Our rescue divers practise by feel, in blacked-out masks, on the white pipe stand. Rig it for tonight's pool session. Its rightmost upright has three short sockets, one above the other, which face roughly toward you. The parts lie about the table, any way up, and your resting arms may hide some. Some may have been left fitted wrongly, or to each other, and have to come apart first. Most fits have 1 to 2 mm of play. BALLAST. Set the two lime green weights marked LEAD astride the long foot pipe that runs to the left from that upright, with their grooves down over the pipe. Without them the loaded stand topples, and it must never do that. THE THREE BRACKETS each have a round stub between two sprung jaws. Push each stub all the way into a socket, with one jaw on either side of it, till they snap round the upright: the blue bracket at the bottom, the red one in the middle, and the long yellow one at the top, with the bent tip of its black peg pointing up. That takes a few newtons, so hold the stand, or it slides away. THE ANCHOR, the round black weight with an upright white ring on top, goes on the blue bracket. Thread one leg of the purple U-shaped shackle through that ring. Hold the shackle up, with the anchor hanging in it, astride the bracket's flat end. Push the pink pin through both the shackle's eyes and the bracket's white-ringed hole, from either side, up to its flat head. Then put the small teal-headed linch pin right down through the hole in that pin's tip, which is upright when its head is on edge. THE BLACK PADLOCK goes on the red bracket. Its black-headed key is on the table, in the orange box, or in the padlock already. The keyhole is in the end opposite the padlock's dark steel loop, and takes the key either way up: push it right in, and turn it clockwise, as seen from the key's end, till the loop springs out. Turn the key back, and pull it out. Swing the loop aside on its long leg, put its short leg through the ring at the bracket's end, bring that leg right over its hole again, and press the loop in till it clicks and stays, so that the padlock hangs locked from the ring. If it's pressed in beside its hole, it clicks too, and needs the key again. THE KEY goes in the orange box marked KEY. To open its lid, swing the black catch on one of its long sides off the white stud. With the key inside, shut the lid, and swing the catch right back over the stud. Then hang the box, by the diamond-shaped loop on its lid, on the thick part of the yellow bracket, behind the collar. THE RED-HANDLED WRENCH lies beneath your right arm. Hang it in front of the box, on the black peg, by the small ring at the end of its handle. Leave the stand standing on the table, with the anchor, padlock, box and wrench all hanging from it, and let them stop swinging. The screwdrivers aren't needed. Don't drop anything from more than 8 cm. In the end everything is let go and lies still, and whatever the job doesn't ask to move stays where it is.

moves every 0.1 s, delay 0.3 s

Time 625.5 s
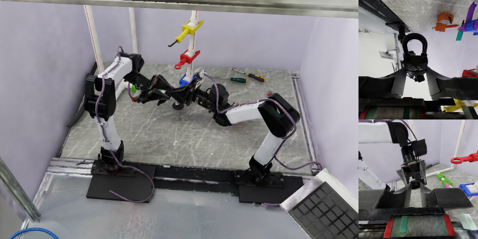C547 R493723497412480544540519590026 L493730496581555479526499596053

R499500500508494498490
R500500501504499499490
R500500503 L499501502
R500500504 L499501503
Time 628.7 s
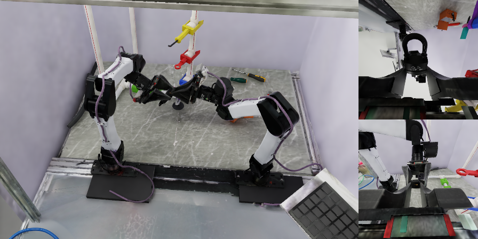C547 R495721495405481526525506597026 L494729495581554477528499596053

R502493499502500502490 L498503501
R502493499502500502490 L498503501
R502493500502500502490 L498503501
R502493499502500502490 L498503501
R502493499503500502490 L498503501
R501493499503500502490 L498503501
R501493499503500502490 L498503501
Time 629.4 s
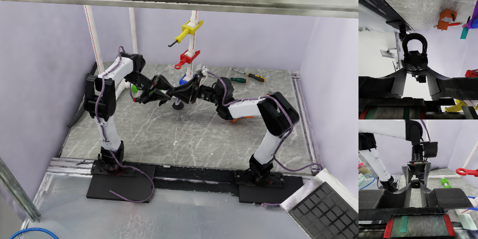C547 R495721495405481526525507597026 L494729495581554477528499596053

R501494500503500502490 L498503501
R501494500502500502490 L498503501
R501494499502500502490 L498503501
R501494500502500502490 L498503501
R501494500502500502490 L498503501
R501494500502500502490 L498503501
R501495500 L498503501
R501495500 L498503501
R500495500 L498503501
R500495500 L498503501
R500495500 L498503501
R500495500 L498503501
R500495500 L498503501
R500495500 L498503501
R500496500 L499503501
R500496500 L499504501
R500496500 L499504501
R501495500 L499503501
R502494500 L499503501
R502493499 L499503501
R503492499 L499503501
R503491499 L499503501
R504490498 L499503501
R505490498 L499503501
R505489498 L499503501
R505489498 L499503501
R505489498 L499503501
R505490498 L499503501
R504490498 L499503501
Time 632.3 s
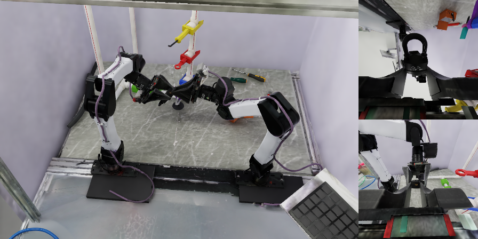C547 R495720495405480526525507597026 L494729495581554477527499596053

R504490498 L499503501
R504491499 L499503501
R503491499 L499503501
R503491499 L499503501
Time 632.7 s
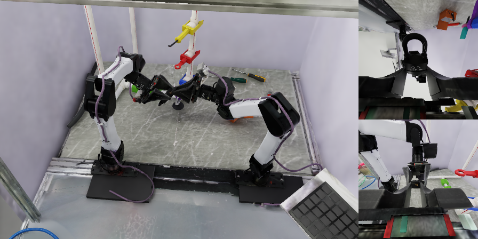C547 R496720495405480526525507597026 L494729495581554477527499596053

R503492499 L499503501
R502493499 L499503501
R498500498 L503500497
R494508499498499498490 L506498494499503498490
